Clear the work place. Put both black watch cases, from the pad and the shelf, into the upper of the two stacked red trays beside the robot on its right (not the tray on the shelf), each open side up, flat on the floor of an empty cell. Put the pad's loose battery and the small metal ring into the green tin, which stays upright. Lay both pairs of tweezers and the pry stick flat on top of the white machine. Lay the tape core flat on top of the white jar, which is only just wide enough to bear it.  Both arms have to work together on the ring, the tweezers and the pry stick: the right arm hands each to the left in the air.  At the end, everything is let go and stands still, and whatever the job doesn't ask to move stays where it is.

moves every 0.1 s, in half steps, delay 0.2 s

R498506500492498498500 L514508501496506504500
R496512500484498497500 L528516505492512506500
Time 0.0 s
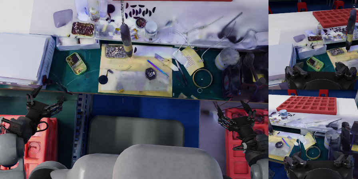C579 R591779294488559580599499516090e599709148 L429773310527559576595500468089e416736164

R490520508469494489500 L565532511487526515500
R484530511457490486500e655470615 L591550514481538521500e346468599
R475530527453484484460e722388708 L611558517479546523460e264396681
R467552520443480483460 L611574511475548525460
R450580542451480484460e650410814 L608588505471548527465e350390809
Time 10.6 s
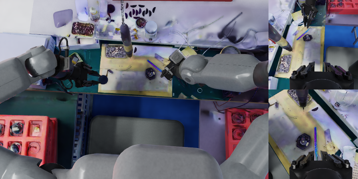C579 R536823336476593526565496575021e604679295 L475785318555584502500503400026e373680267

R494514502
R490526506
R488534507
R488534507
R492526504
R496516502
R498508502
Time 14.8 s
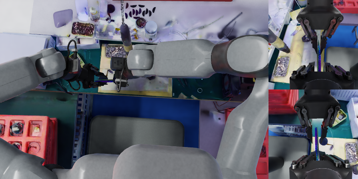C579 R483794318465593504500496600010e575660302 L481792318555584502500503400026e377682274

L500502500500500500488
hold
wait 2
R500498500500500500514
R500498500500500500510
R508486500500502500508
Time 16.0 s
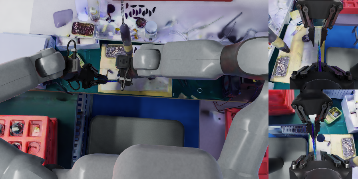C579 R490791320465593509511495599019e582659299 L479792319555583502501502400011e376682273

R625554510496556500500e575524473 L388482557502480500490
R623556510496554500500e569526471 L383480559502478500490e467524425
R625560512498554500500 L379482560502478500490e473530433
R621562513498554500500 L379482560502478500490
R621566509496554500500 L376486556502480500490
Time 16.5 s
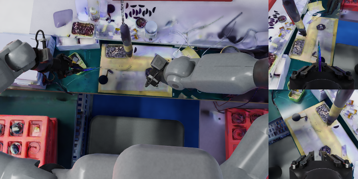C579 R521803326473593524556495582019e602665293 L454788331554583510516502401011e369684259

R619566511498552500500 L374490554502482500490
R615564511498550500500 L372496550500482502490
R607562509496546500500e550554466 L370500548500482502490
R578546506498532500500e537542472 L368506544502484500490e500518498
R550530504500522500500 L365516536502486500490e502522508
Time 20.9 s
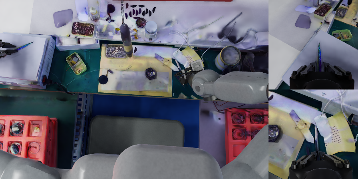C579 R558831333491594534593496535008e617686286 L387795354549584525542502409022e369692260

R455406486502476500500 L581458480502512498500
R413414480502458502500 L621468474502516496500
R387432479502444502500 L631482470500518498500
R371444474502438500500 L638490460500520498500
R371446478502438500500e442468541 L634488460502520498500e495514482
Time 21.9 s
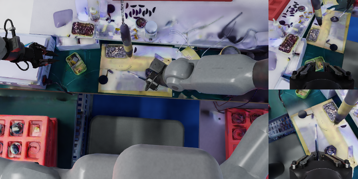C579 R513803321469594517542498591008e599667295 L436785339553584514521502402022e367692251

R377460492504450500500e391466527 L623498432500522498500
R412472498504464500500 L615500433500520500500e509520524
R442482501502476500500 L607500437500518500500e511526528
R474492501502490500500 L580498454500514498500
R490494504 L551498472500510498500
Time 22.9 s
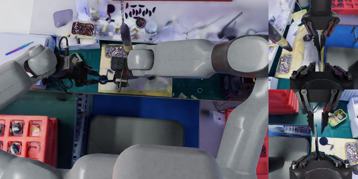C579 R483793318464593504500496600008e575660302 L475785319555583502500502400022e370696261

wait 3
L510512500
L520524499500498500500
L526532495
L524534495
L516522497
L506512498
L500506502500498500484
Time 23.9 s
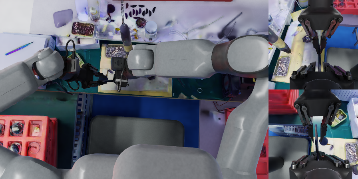C579 R483793318464593504500496600008e575660302 L480791318556583503501503400022e372698264

L502504500500500500484
L502502498500500500491
hold
hold
hold
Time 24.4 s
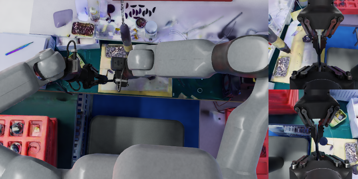C579 R483793318464593504500496600008e575660302 L481792318556583503501503400008e372698265

R500500498500500500512
R498500498500500500512
R508488500500500500509
R516474501500502500500
R556490505500520500500 L480496505500498500500
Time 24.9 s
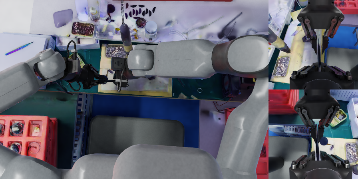C579 R483793318464593504500496600018e577660302 L481792318556583503501503400008e372698265

R590510506500534500500 L462494510500494500500
R618536501498542498500 L417488526500486502500
R622546502498548500500 L385482533500480502500
R622554498498548500500e579522470 L364478542502476500500
R622556496496546500500e573524469 L362476542502476500500
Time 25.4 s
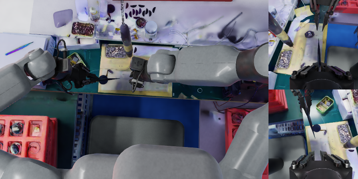C579 R502795320467593514524495597019e591660297 L470790320555583505507502400008e369696258

R622558496498544500500 L356482545502476502500
R622560498498546500500 L358484544502478502500
R620566495496546500500 L354492543502480502500
R618566499498546500500 L354498543502480500500
R614564497498542498500 L352506541500482500500
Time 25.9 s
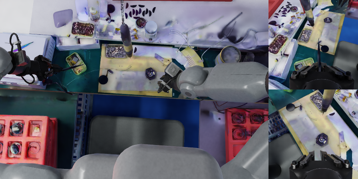C579 R532809321474593526561495579019e610668288 L435786330553583516526502403008e365693241

R608562497498538498500e558552455 L350510541500482502500
R576544499498528500500e544542464 L356516539500484502500
R550530498498520502500 L365520534500486500500
R522514501500508500500 L397518525500490502500e505520520
R510506498 L429512515500492502500e503520512
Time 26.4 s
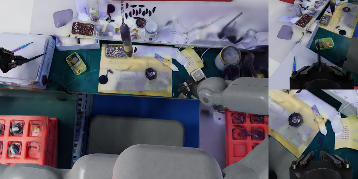C579 R556822321483593531583496556019e622678279 L400788340551583523538502408008e365693241

L470502509
L488500505
hold
hold
R500516504 L498514500
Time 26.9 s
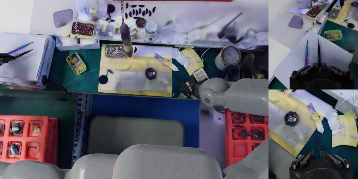C579 R557823321484593532584496554019e623679279 L388790343549583525543502410008e365696244

R498530508 L498532500
R494538510 L496528498
R492538510 L496514498
R492526506 L496504502500500500514
R494516504 L500502500500500500514
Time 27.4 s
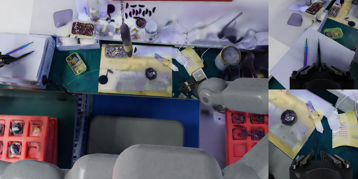C579 R557829323484593532584496554019e621683281 L387795343549583525542502409008e366696245

R494508504 L500500500500500500511
R496504502
R498502502500500500487
R498502502500500500487
R498502502500500500493
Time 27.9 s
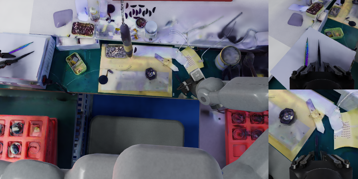C579 R557832323484594532584496554016e619685283 L387795344549583525542502409022e366697246

hold
hold
hold
R498484500 L502480498
R498468498 L504462498
R478432495500490500500 L554456490502508500500
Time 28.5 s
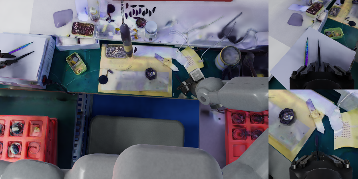C579 R556831323484594532584496554006e619684283 L387794343549583525542502409022e366696245

R460408492500482500500 L601460479502514500500
R416414498502466502500 L639472472500520500500
R388432499502452502500e463464528 L647482467502522500500
R372444498502448500500e444470545 L650488463502522498500
R370446498502450502500 L644490461500522498500
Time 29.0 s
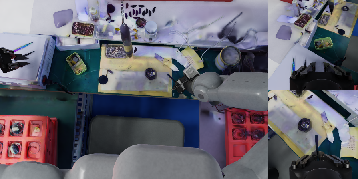C579 R544815321479594527572496569006e617674283 L407787338551584520534502406022e365694240

R370450496502448500500 L644492461500522500500
R374452500502450500500 L648492461502522500500
R370454496502450500500 L648492459502522498500
R372456496504452498500e386458543 L646494459500524498500e512540542
R376460496504456500500e387462535 L640498458500522500500e516550549
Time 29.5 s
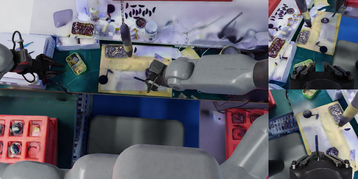C579 R512803319467593515535497594006e599667295 L444785328554584512518502402022e365696244

R382462497504458500500 L638496460500520498500
R416474498502470498500 L599496469500516498500
R446482500502482498500 L563496483502510498500
R478492503502492500500 L526500495
R494498504 L512500497
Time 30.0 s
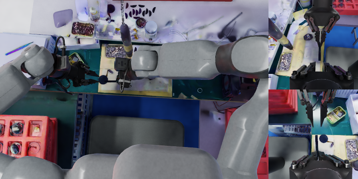C579 R485794318464593504502497600006e577661302 L474785319555583502502502400022e369704255

hold
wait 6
L510514500
L520528499500498500500
L522534497
L522534499
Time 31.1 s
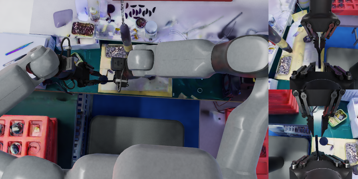C579 R483794318464593504499496600006e575660302 L478786318555583503501503400022e370706257

L514522499
L506512498
L500504502500498500485
L500502502500500500485
L500500500500500500490
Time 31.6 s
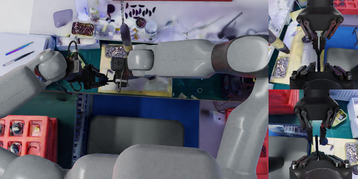C579 R483794318464593504500496600006e575660302 L482792318555583503501502400019e372709260

hold
hold
hold
R500498500500500498514
R500498500500500498514
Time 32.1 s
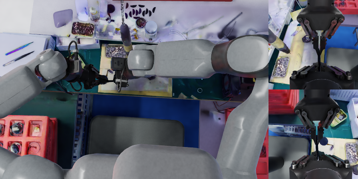C579 R483794318464593504499496600006e575660302 L482792318555583503502503400007e372709260

R506484498500500500510
R516472495498502502500
R560486495498518500500 L480496501500496500500
R598506496498534496500 L460492504500494500500
R626528488494542494512 L420486508500488500500
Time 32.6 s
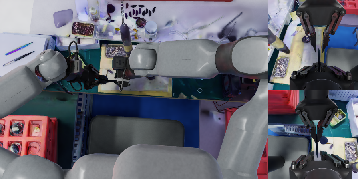C579 R486791318464593505502496600019e579658300 L481792318555583503502502400007e371708259

R630534490496544494512 L388482509500482500500
R634540488496546494508e570500465 L366482510500478502500
R631542484494546496500e564498463 L362480510500478502500
R634544488494544494500 L359482514500478500500
R630546488494544494500 L357488517500478500500
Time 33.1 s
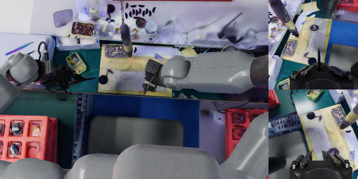C579 R517798317472595515539497592030e598659292 L456788320554583510515502401007e366698244

R628548488496544494500 L355496521500480502500
R627552484496544496500 L355500525500480502500
R625554482494544496500 L355508529500482502500
R625556484494544496500 L355516531500484502500
R620554491496540496500 L361520532500484502500
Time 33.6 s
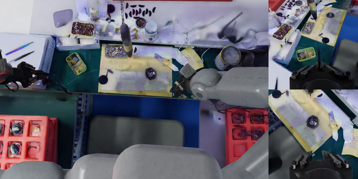C579 R549810316484596521571497570030e614664282 L420786325552583519532502405007e364689231

R616552489496538496500 L367522534500486500500
R582538490496528496500e540534462 L403516526500490500500
R554526492496518498500e529526471 L433512517500492502500
R520512495498510500500 L472506509
R506504498 L492504504
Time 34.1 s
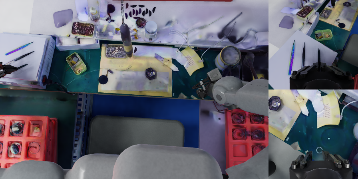C579 R575821314494597522589495546030e625671273 L390789332549583525542502409007e364691233

hold
R496500498
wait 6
R500516502 L498516500
R502534506 L496534500
R502544508 L496530498
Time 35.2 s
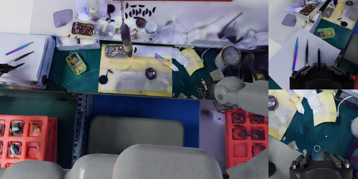C579 R577823314495598521590496543030e626673273 L388791333549583525542503409007e364692235

R500544508 L496514498
R498530504 L496502502500500500515
R500518502 L500500502500500500515
R500508504 L500500502500500500511
R502504504
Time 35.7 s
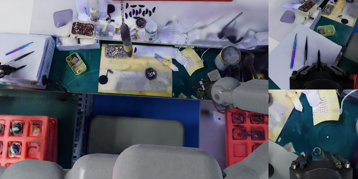C579 R577831315495598521590496543030e624678277 L388795333549583525542502409015e364693237

R502504502500500500487
R502504500500500500487
R502504500500500500491
hold
hold
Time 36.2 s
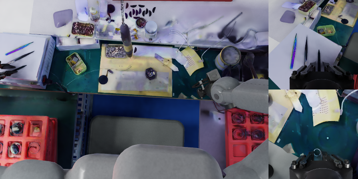C579 R576832316495598521590496543020e624679278 L388795333549583525542502409021e364693236

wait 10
R502486496 L502482498
R502468494 L504466498
R474438497498500506500 L544458490
R448416500497500512500 L585460478502500498500
R406434510493500520500 L623472468504502496515
R379460518491500526500 L635484464502502496515
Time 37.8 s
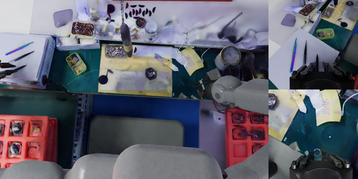C579 R573824313492598519590499543020e624675276 L393789332549583526544502410021e364691233

R368474514489498527500e476516535 L642496460500504494510
R370478510487500527500e472522539 L642500462500504494500
R366478510487500527500 L640504464
R368478510489498525500 L641504468500504496500
R368474508489498525500 L645510471502504494500
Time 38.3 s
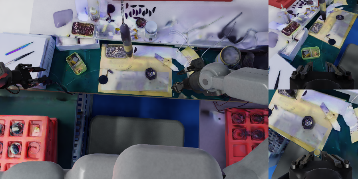C579 R541814315469595509588525541020e620675281 L425786325551582528544503410036e364687228

R370474506489498525500 L641514472502504494500
R370472506489498523500 L641518472
R368472504489498523500 L641518476500502496500
R374472506491498522500 L635516476
R382474503491498520500 L625516476498502496500e520582551
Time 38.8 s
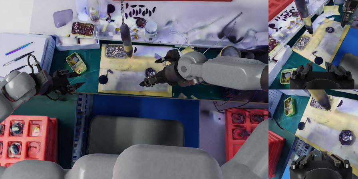C579 R508806317448586499579548537020e609680291 L460789321553580529544504410036e364695237

R416482502493498514500 L589512482e517570531
R444488501496500508500 L557506487500502494500
R476496503 L524502495
R492500502 L508500496
R502502504
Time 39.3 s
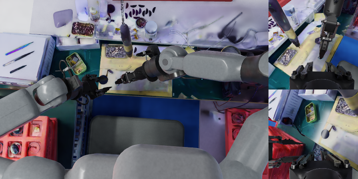C579 R486801317437578494572561534020e600685298 L483792318555578528543502410036e368709248

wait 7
L508514506
L519526511
L523532511
L521532511
L512524507
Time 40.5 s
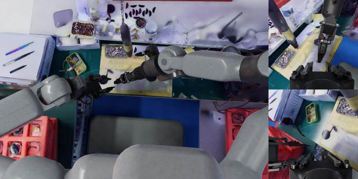C579 R485801318437577494572561534020e600685298 L486795319556578528542502409036e370712251

L506514504
L500506502500500502482
L500502500500500502482e501490512
L502502500500500500488e500490510
hold
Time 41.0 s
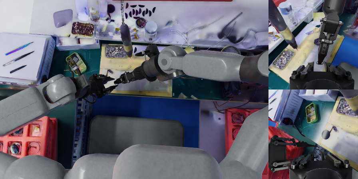C579 R485801318437577494572561534020e600685298 L488799320556578528543502410026e371716253

hold
hold
hold
R500500498500498500514
R500500500500498500514
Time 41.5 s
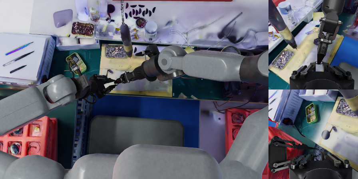C579 R485801318437577494572561534020e600685298 L488799320556578528542502409021e371715254

R508488500498500500510
R518478501
R545476514510498492500
R567482521517496483500e517440481
R575514531527492473525e496446494 L492500504498492502500e498486506
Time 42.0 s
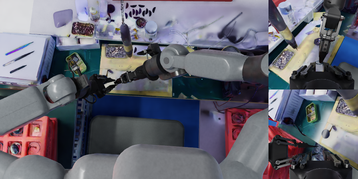C579 R488799318438578494572560535033e601683297 L488799320556578528543502410021e371714255

R578550539536488462525 L484502509496484502500e496486504
R577568531536486460517 L467504516492470504500
R579572526534484460505 L451506522488456505500
R577570523530486465500 L445504527488450505500
R571568519527488469500 L441506527488446507500
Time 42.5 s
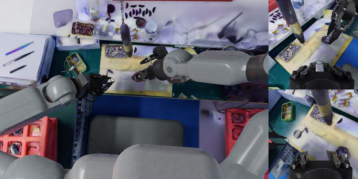C579 R509809328463592515581524553057e599675297 L483800324548581534559499419021e371713255

R550552508517492479500 L443506527486446507500
R530534499509494488500e492522506 L447506526486446505500
R512516499504498494500e500516502 L447504532488446505500
R500506496 L443506533486444505500e511512524
L444506535486444505500e515512527
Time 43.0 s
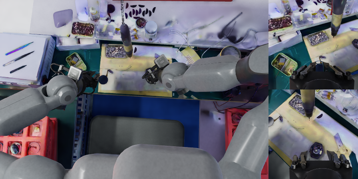C579 R523821332481593530579496561057e594677300 L465802333523588543591495460021e372716254

L442504537488446507500
L444504537488444507500
L444506537488444505500
L453538532490454504500
L457570528492462504500
